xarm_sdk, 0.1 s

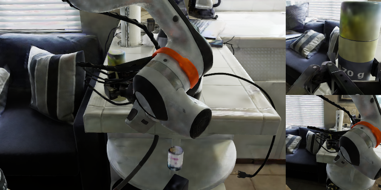R 406 -104 400, 45 89 -11, 89 -45 -1, 54. Camera -187 -509 753, 77 41 -49, 47 -88 0
arm.set_servo_cartesian([406.3, -103.8, 400.4, -172.6, -83.8, 55.6])
arm.set_gripper_position(526)

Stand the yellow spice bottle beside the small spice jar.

arm.set_servo_cartesian([403.5, -97.4, 396.6, -178.6, -85.0, 61.0])
arm.set_gripper_position(138)
